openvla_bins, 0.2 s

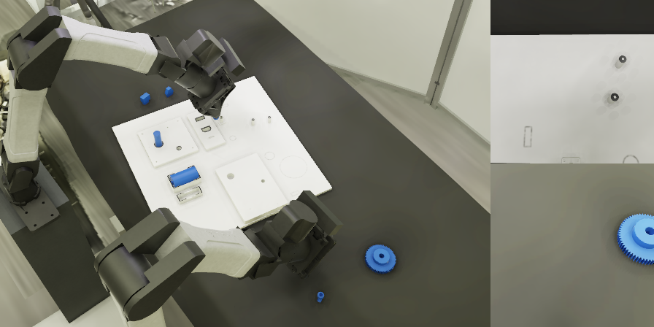R 129 188 1184, 60 2 80, 60 65 -46, 38. L -73 -119 1378, 52 27 81, 43 74 -52, 10. Camera 1098, 0 -58 -81

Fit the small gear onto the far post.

128 130 131 128 128 128 131 128 130 130 129 128 128 0
